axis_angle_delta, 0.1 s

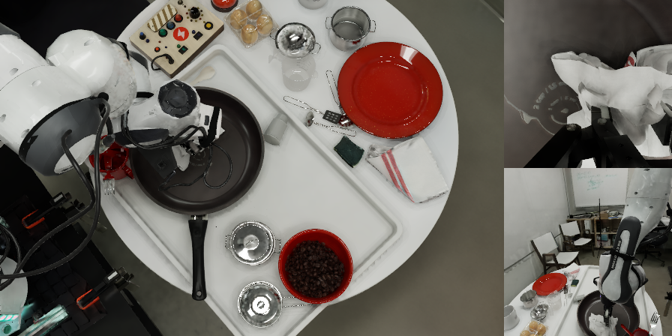R 493 70 58, 1 17 -99, -2 99 17, 33. Camera 305 -415 1409, 19 23 -96, 77 -64 0

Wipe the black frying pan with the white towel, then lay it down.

position: -0.7 -5.3 -0.5; rotation: 0.41 0.61 0.68 1.1; gripper: 0.0
